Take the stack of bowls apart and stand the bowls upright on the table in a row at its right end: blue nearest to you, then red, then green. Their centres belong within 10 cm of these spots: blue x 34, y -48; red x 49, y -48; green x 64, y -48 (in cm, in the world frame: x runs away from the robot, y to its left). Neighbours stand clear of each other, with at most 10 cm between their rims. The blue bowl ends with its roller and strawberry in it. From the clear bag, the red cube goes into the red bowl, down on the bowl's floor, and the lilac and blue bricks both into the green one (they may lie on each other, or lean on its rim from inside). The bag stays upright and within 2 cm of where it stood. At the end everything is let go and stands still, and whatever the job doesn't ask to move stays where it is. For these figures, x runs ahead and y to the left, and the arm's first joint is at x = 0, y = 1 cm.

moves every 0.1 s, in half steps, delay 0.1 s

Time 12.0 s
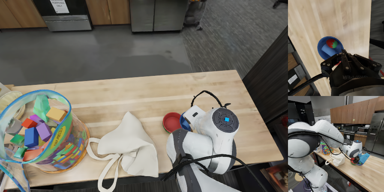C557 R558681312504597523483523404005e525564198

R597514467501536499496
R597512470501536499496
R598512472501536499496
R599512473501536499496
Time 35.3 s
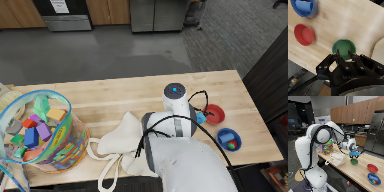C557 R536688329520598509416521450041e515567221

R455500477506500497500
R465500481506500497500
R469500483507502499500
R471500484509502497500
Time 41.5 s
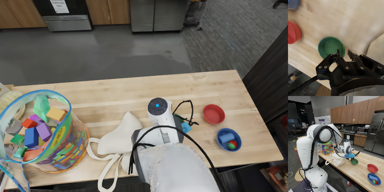C557 R526699326520597513418524449041e512567224

hold
hold
hold
hold
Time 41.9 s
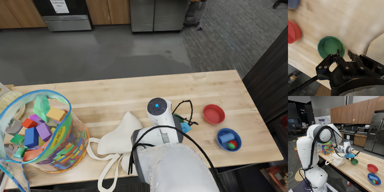C557 R526699326520597513418524448041e512567224

R500500497500500500460
R499500499500500500460
R499500499500500500462
R499500499500500500472
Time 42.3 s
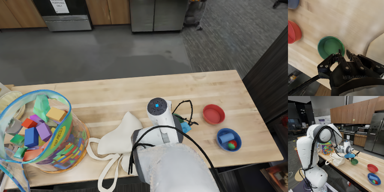C557 R526699326520597513418524448020e512567224

R501500499500502500481
R501500499500502500490
hold
hold
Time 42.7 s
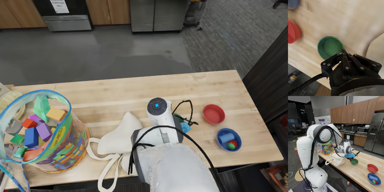C557 R526699326520597513418524449003e512567223

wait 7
R500492497
R500484497
R500464497
R500446497
R499448499
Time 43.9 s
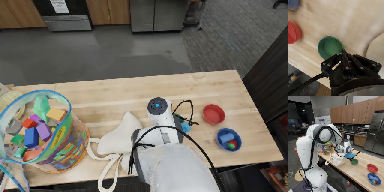C557 R527698326520597513417524449003e513567222

R497458500
R496474499
R494484497
R494490497
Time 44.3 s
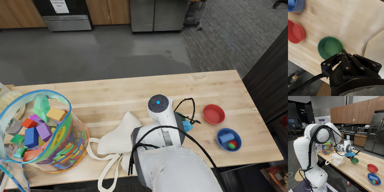C557 R527694326520597513417524450003e513566220

R494490497
R494490500
R494490500
R496492501
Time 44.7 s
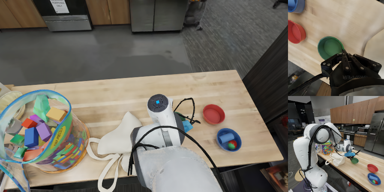C557 R527693325521597513417524450003e513566219

R497496500
hold
hold
hold
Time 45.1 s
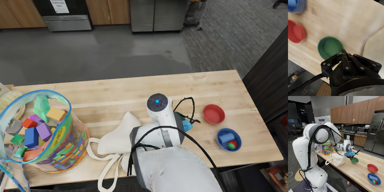C557 R526692325521597513417524450003e513566218

hold
hold
hold
hold
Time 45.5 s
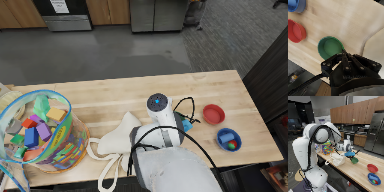C557 R526692325520597513417524449003e514566218

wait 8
R503474503
R506444506499502501498
R524438527500504500498
R540440547500506500498
R554452562500506500498
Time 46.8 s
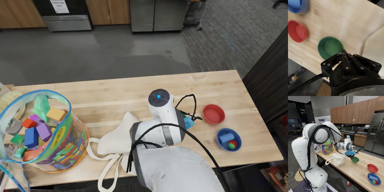C557 R528686328520597512416523450003e514566218

R564474572499506499498
R570492580499506499498
R572504586499506496498
R556510571499506496498
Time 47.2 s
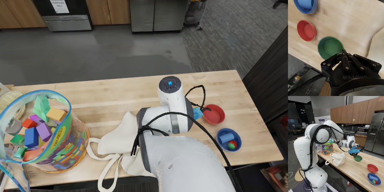C557 R537681337520597512415523453003e514567222

R557512573497504497498
R557510576499504499498
R567506583499506499498
R558504569
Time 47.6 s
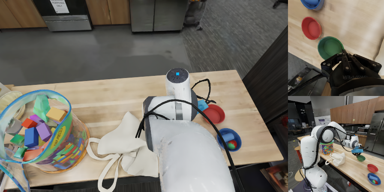C557 R544682346520597511414523455003e513570231

R560506570497506497498
R561506574
R568506584499506499498
R557508570
